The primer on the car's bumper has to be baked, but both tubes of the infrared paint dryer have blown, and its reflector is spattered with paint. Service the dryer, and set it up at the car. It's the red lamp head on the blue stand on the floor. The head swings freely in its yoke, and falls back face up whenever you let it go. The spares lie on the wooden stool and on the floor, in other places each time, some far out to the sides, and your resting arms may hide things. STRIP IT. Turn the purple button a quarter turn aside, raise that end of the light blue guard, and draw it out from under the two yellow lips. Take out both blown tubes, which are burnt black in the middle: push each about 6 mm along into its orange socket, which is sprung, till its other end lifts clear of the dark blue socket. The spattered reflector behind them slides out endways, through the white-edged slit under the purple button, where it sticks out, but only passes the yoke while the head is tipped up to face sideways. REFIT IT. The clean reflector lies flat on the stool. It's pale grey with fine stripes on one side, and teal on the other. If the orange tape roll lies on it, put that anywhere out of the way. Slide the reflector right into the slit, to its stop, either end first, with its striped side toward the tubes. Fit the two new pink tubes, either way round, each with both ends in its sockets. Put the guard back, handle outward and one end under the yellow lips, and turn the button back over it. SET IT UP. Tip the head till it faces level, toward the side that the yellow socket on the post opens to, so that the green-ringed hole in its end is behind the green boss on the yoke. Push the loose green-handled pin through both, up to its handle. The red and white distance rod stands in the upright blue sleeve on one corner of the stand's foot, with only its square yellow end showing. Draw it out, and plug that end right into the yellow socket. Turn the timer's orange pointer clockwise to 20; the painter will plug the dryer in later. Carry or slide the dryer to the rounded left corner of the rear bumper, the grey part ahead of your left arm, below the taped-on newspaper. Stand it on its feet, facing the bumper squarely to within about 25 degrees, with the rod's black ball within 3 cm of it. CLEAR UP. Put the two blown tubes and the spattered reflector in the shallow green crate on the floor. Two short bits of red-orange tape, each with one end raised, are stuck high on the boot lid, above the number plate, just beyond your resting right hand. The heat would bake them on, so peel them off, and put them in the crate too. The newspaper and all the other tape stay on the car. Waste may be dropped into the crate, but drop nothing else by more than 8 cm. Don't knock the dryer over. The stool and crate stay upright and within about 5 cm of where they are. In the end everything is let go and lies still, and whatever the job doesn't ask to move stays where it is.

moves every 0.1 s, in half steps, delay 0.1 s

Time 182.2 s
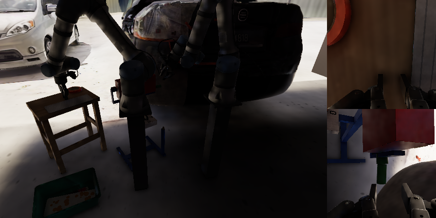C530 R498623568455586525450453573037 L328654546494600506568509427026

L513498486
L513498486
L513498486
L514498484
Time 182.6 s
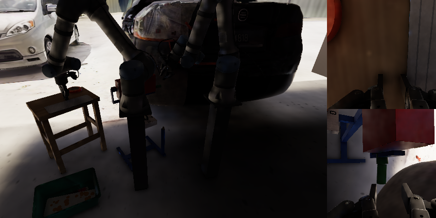C530 R498623568455586525450453573037 L330654544494600506568509427026

L513498486
L514498486
L513498486
L514498484
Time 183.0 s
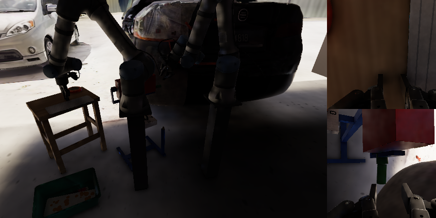C530 R498623568455586525450453573037 L333654541494600506568509427026

L513498486
L514498486
L513498486
L514498486
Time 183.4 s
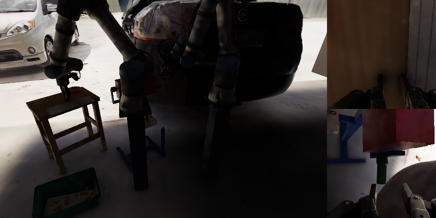C530 R498623568455586525450453573037 L335654539494600506568509427026

L509498491
L505498495
L498490502
L496484504
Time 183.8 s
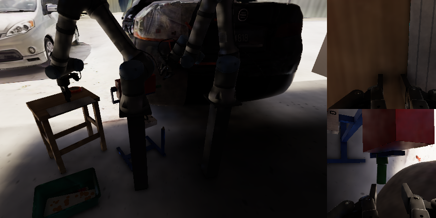C530 R498623568455586525450453573037 L336653537494600506568509427026

L495474505
L496468504
L496464502
L498464502
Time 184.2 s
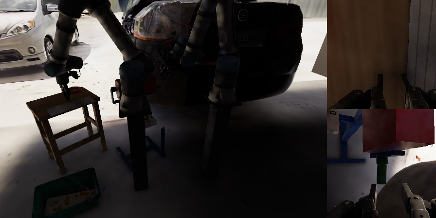C530 R498623568455586525450453573037 L336649537494600506568508427026

L496464502
L498470502
L498482502
L498494502
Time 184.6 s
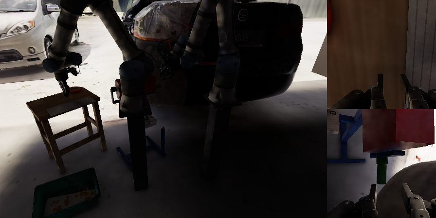C530 R498623568455586525450453573037 L336644537494600506568509427026

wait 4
L502500500
L507502493502504496500
L516506482505512491500
L525506471511518487500
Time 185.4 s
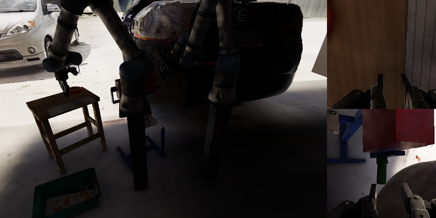C530 R498623568455586525450453573037 L337644537497600508566508426026

L532508466514524486500
L538506463518526484500
L544504461522530485500
L546500460528530485500
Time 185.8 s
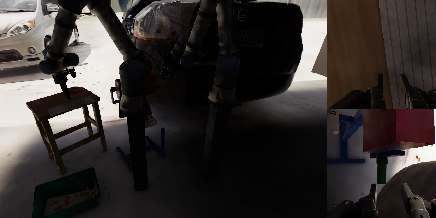C530 R498623568455586525450453573037 L342646531507598516556510418026

L548496462533532488500
L546492466537530490500
L547486470538528496500
L543482475540524497500
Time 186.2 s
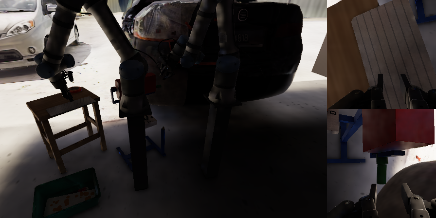C530 R498623568455586525450453573037 L352645524520591536540526412026

L538476479539522504500
L530474484539518506500
L525474487535514508500
L519476490531510508500
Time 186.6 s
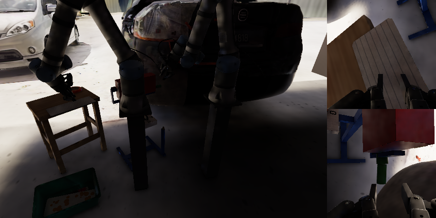C530 R498623568455586525450453573037 L357641522523582552529545416026

L515480490525508509500
L509482495519506508500
L505488495513504505500
L502494500506500501500
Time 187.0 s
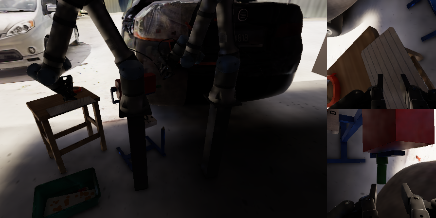C530 R498623568455586525450453573037 L360637520522574563522559423026

hold
hold
hold
hold
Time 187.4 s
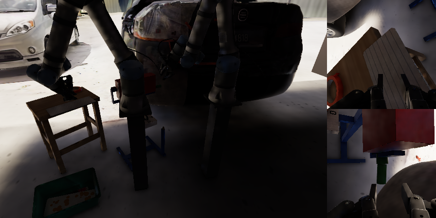C530 R498623568455586525450453573037 L360637520522574564523560423026

L502502500
L506506499506502499500
L514512498512506499500
L522518497518508498500
L528522497524510499500
L532524496530508498500
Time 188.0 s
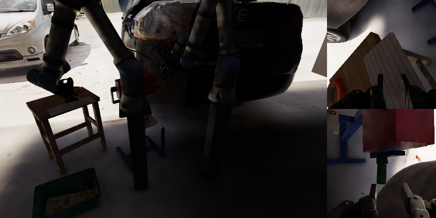C530 R498623568455586525450453573037 L363639520524568569520566427026

L534524498536508500500
L534522500538504502500
L532518502541502505500
L528514501543498509500
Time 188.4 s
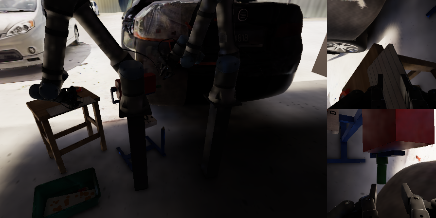C530 R498623568455586525450453573037 L369644520527549583517582445026

L524510501546494511500
L520506500544490513500
L514504500542486513500
L508502497538482516500
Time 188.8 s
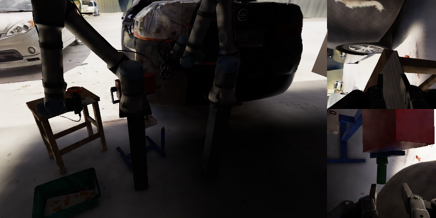C530 R498623568455586525450453573037 L373645520519527594512595471026

L504500496534478516500
L499498494530478515500
L497498494526478513500
L495500493521480512500
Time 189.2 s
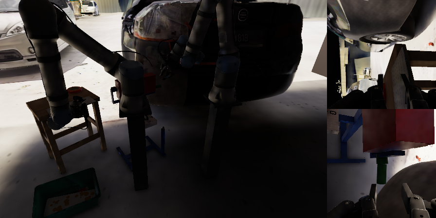C530 R498623568455586525450453573037 L373644519506510599506599489026

L495500493515482510500
L497500494511486509500
L498500498507492505500
hold
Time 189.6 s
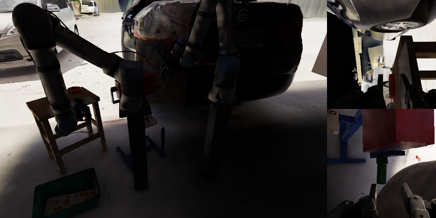C530 R498623568455586525450453573037 L372644518496501600500600499026

hold
hold
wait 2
L496512502
L495524505
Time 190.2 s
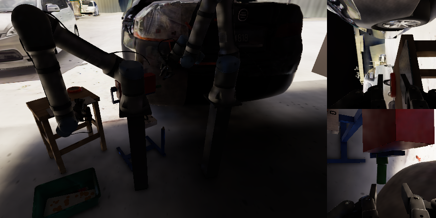C530 R498623568455586525450453573037 L372644518495500600500600500026

L491532507
L493532507
L491532507
L493530505
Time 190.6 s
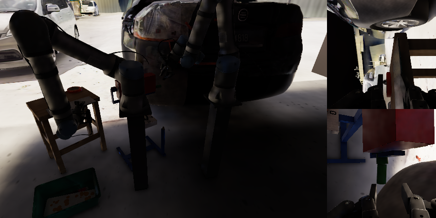C530 R498623568455586525450453573037 L371650519495500600500600500026

L485520512
L482508518
L477502525
L478502523
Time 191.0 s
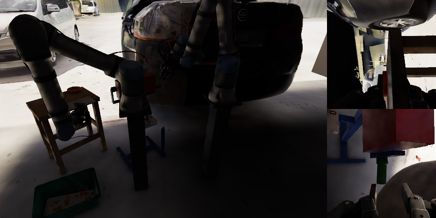C530 R498623568455586525450453573037 L368653522495500600500600500026

L480502520
L482502518500498500500
L486500516
L491500509500498500474
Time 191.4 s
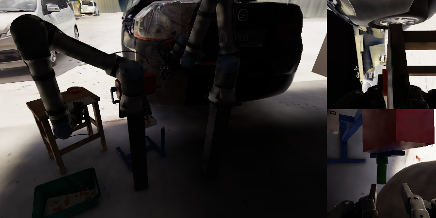C530 R498623568455586525450453573037 L365653525494500600500600500026

L496500504500500500474
L500500500500500500475
L500500500500500500489
hold
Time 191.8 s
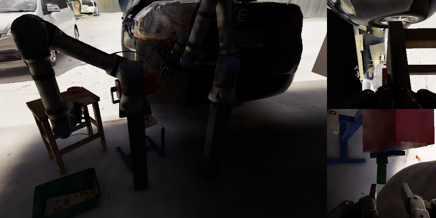C530 R498623568455586525450453573037 L364653526494500600500600500004

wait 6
L500488500
L500476500
L498466500
L498466498
L498466500
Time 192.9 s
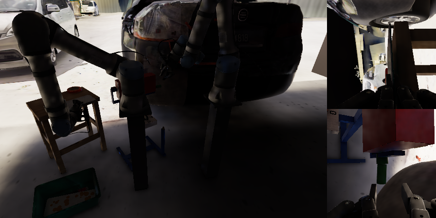C530 R498623568455586525450453573037 L364649526494500600500600500004

L500466500
L500478500
L500490500
hold
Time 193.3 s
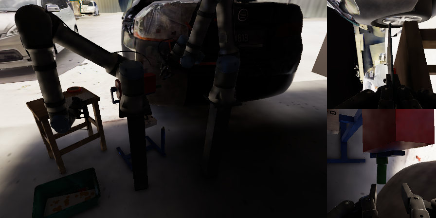C530 R498623568455586525450453573037 L364645526494500600500600500004

hold
L502496498498502500497
L512484497496510498497
L525470493491522495497
L541460487485532492497
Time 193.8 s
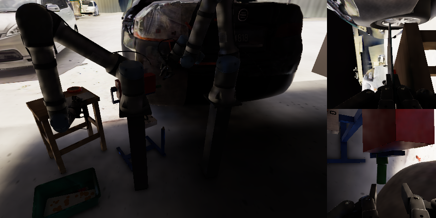C530 R498623568455586525450453573037 L366642526499502600501600498004

L556454479477540489497
L565454468468542486497
L569458456458544483497
L569464440448542482497
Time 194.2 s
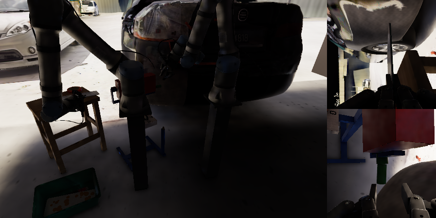C530 R498623568455586525450453573037 L377635521525519595507598479004

L568470426438538483497
L558474415432532486497
L550476408428524488497
L537476403429516492497
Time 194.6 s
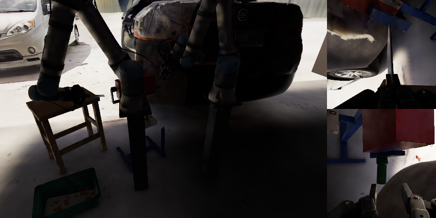C530 R498623568455586525450453573037 L388630506547550573507580440004

L527476406433508496497
L517478418441504499497
L511480436456500499497
L507486461472500501497
